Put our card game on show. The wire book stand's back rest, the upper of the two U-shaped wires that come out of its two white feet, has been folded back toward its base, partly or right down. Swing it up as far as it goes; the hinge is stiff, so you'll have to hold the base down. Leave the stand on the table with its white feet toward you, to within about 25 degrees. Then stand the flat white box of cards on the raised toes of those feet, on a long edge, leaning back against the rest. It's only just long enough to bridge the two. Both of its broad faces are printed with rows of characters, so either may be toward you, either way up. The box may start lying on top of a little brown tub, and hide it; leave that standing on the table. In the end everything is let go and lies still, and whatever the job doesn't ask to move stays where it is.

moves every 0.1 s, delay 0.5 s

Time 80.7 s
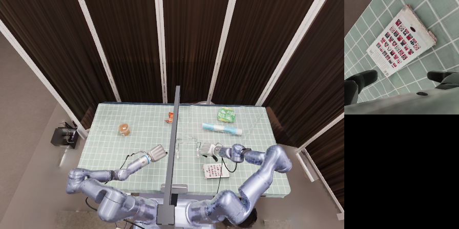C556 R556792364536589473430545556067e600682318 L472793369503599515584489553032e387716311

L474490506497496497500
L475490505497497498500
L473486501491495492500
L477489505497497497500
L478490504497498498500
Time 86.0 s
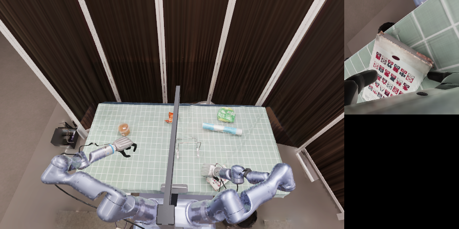C556 R558809338543586474427551546067e610701304 L431779368539587469560501580032e385682313

hold
R501500491
R503500481
R506501474
R509500474
R512500475
R513500476
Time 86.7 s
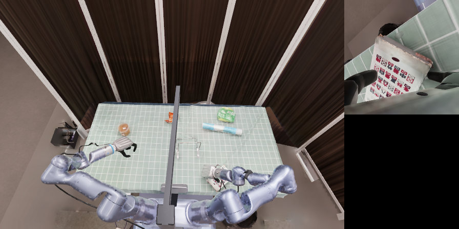C556 R558809336543586474427550546067e611702301 L431779368539587469560501580032e385682313

R514500477
R515501478
R514501481
R514500483
R509500491
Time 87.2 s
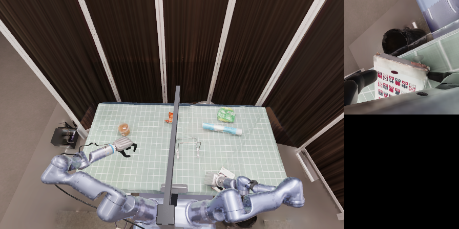C556 R562809323543586474427550546067e614702289 L431779368539587469560501580032e385682313

R503500497
R495497501
R490494502
R490485502
R494477501
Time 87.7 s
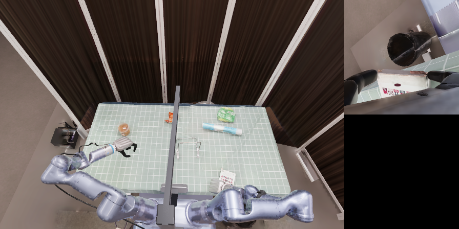C556 R568809314543586474427550546067e616698277 L431779368539587469560501580032e385682313

R499485501
R501496501e499493506
Re500498505
hold
hold
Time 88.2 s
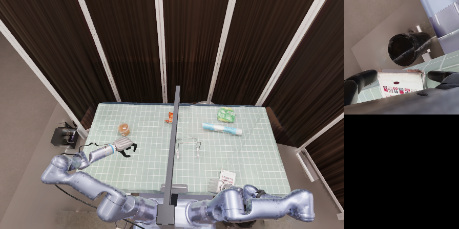C556 R565805314543586474427550546067e616697278 L431779368539587469560501580032e385682313

hold
hold
hold
R499498496504492499500
R499497493508483497500
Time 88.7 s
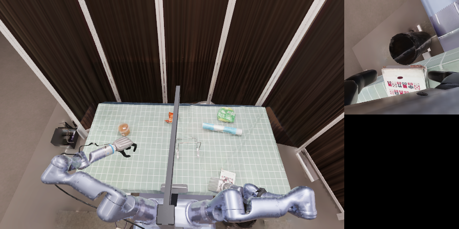C556 R565802314543586474427550546068e615693279 L431779368539587469560501580032e385682313

R499497487511478496500
R500497485512476495500
R501499481513476494500
R502500480514476493500
R504502480514477491496
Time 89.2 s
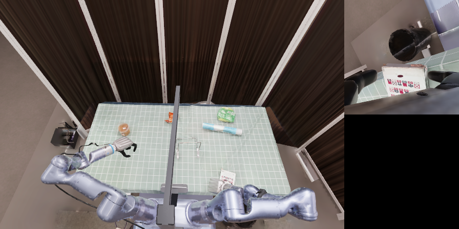C556 R565802314547586481424550542068e615693276 L431779368539587469560501580032e385682313

R504503481515477490500
R506505482515477489500
R508506482515478488500
R510508486515479486492e460513447
R512510488514480486492e459517455
